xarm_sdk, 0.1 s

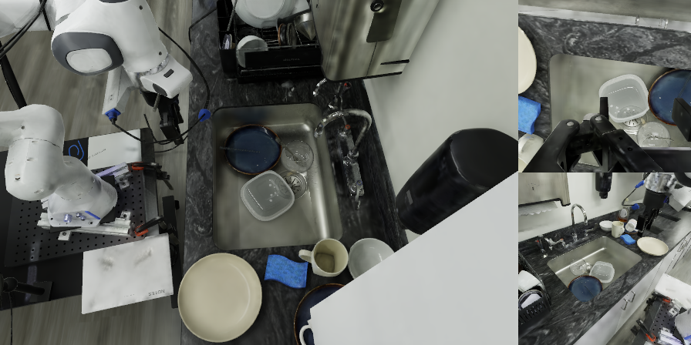R 355 -33 297, 6 -13 -99, 5 99 -13, 62. Camera 464 -521 974, 8 44 -89, 98 -20 -1
arm.set_servo_cartesian([354.9, -32.7, 296.7, -172.4, 3.9, 177.9])
arm.set_gripper_position(605)

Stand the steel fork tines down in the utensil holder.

arm.set_servo_cartesian([395.1, -13.6, 263.8, -173.7, 4.6, 174.4])
arm.set_gripper_position(445)
